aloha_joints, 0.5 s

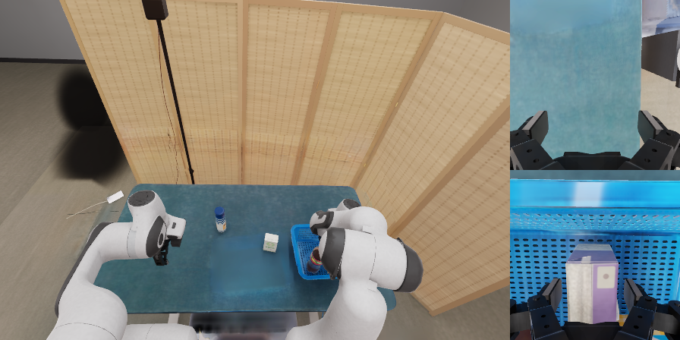R joints -9 15 -9 -137 5 152 -73, 476 -406 73, 0 1 -100, 10 -100 -1, 61. L joints 3 -47 5 -159 4 111 50, 297 292 298, 0 0 -100, -100 0 0, 85. Camera -85 -13 1155, 69 0 -72, 3 -100 3
[0.054, -0.822, 0.083, -2.768, 0.062, 1.943, 0.875, 1.00, -0.154, 0.257, -0.155, -2.395, 0.095, 2.648, -1.274, 0.72]

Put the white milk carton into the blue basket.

[0.054, -0.822, 0.083, -2.768, 0.062, 1.943, 0.875, 1.00, -0.122, 0.065, -0.125, -2.382, 0.011, 2.447, -1.300, 1.00]
